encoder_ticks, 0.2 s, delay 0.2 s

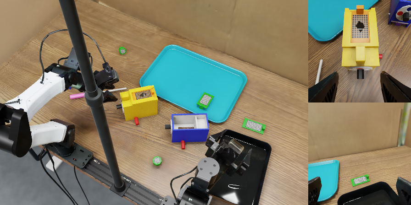R joints 4 1 0 -3 14 7, 243 -279 205, 98 -20 -2, -20 -98 -9, 90. L joints 9 53 35 -42 34 44, 232 190 155, 49 -50 -71, -71 -71 1, 53. Camera -259 -285 1067, 48 29 -83, 51 -86 -1
2090,2059,2053,2015,2213,2124,90,2153,2652,2444,1569,2438,2544,53

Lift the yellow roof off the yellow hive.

2090,2059,2053,2015,2213,2124,90,2085,2683,2404,1683,2404,2480,44
